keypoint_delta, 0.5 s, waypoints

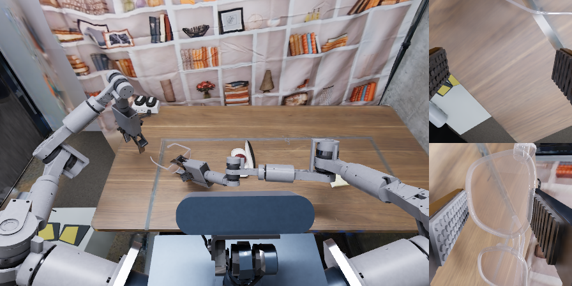R -161 850 655, -68 47 56, -35 -88 31, 46. L -319 749 682, -5 100 5, 78 7 -63, 75. Camera 917, 0 73 68, 100 0 0

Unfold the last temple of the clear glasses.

R512512527498495504502505500 L492496496504500497496500503
